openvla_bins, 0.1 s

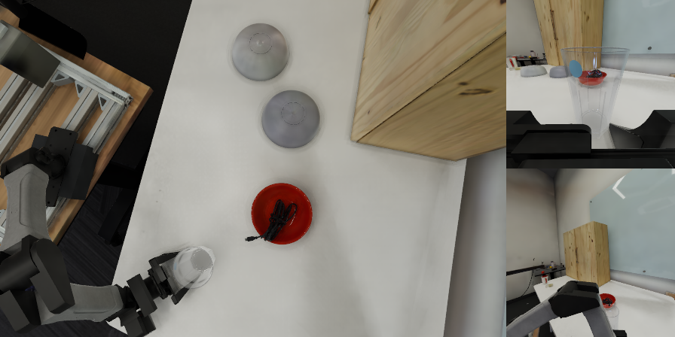R -164 258 879, 86 -49 11, 50 86 -13, 73. Camera 916, 0 -14 -99

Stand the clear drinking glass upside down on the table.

129 127 128 128 127 127 254
